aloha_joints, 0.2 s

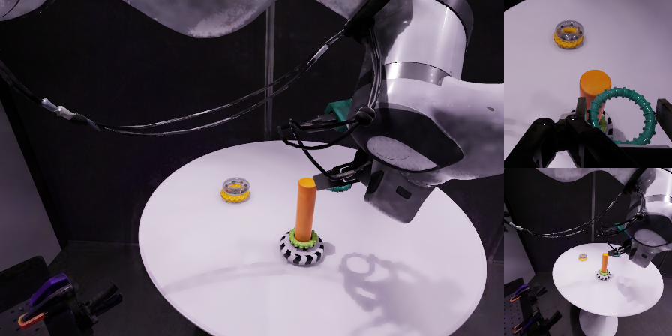R joints -36 38 0 -85 51 100 55, 646 -227 225, 30 73 -62, 94 -35 4, 65. Camera 186 -479 525, 61 63 -48, 72 -70 0
[-0.631, 0.655, 0.007, -1.480, 0.894, 1.748, 0.954, 0.78]

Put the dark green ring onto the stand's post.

[-0.582, 0.584, 0.005, -1.542, 0.868, 1.765, 1.016, 0.58]
